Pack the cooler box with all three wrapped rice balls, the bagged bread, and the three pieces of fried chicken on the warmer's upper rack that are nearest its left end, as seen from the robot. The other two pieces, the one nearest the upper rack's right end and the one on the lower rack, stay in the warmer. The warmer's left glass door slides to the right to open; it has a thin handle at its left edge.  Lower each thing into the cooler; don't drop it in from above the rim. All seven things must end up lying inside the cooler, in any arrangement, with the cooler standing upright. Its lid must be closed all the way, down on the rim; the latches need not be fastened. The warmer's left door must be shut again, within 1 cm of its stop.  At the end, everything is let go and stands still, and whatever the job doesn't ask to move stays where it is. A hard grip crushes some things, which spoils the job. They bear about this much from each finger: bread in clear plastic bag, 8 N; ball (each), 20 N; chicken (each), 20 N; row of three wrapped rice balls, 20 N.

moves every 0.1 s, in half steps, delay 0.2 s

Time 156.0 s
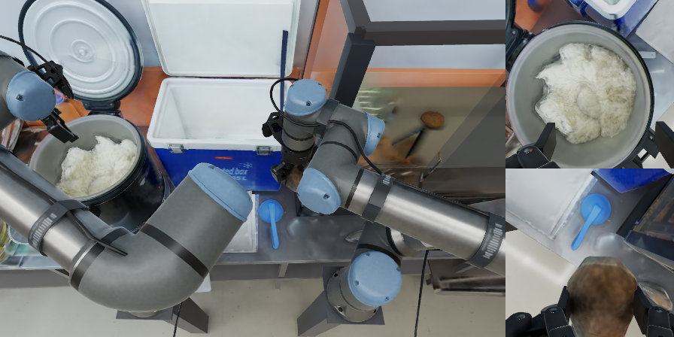C557 R520683362502600502581497558055 L376654382501597526562520424087

R379506618495504488500
R383508619497504488500
R383508617497502486500
R385508615499502488500
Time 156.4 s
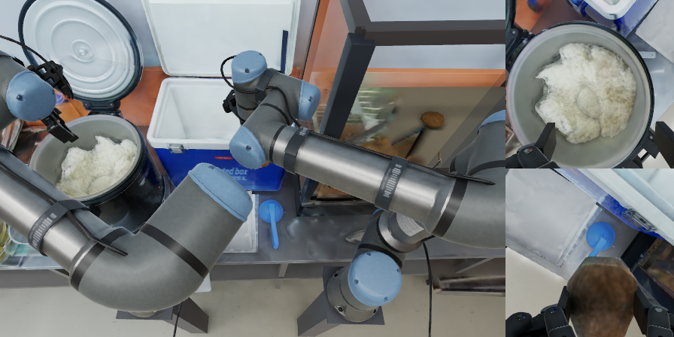C557 R497683383508600499583494556055 L376654382501597526562520424087

R383508615499502488500
R382508614501502488500
R380510614501500486500
R388526613505498488500
